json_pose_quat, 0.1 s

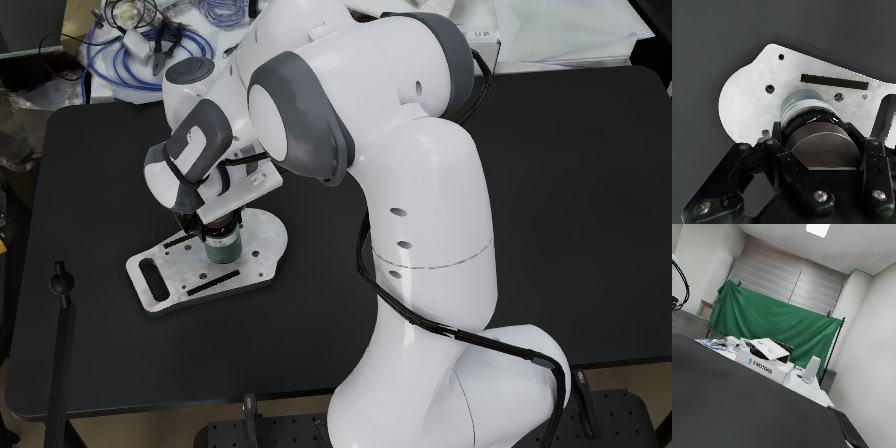R 481 270 108, -3 -1 -100, -50 87 1, 65. Camera -329 148 1179, 60 -6 -80, -9 -100 0
{"arm": {"position": [0.481, 0.270, 0.108], "rotation": [0.013, 0.256, -0.967, -0.001], "gripper": 0.065}}

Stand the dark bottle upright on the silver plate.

{"arm": {"position": [0.493, 0.276, 0.108], "rotation": [0.000, 0.256, -0.967, 0.000], "gripper": 0.025}}
